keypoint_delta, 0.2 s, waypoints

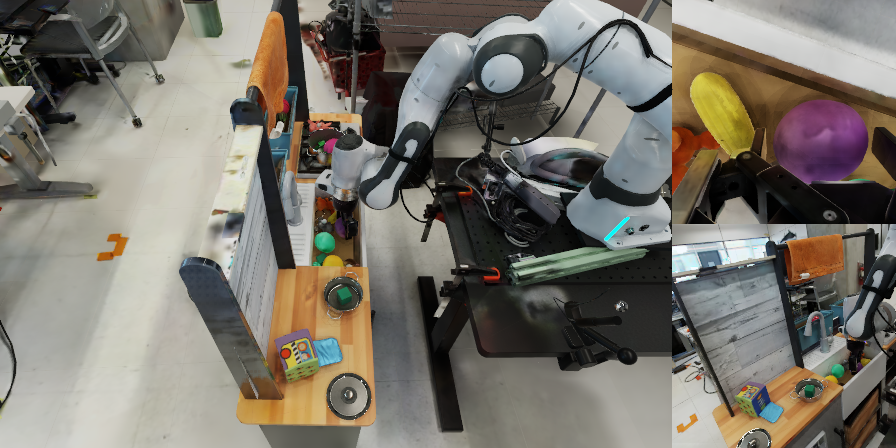R 40 958 789, 0 100 0, 31 0 -95, 85. Camera 895, 1 77 64, 100 -1 0

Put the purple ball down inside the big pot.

R500500500513500462488500538
